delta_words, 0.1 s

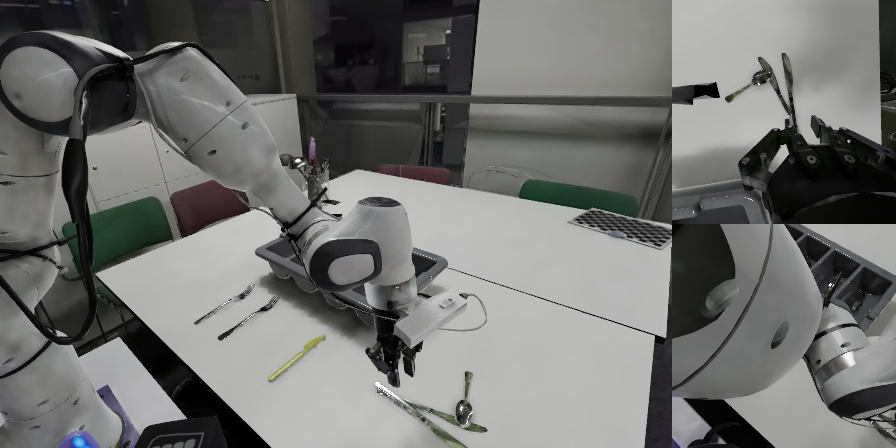R 90 544 482, 10 99 -12, -80 1 -59, 35. Camera 639, -3 42 91, 100 6 0

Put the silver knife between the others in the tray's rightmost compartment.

R right 14 down 9 near 8 tipnear 1 ccw 4 tipleft 1 close 1
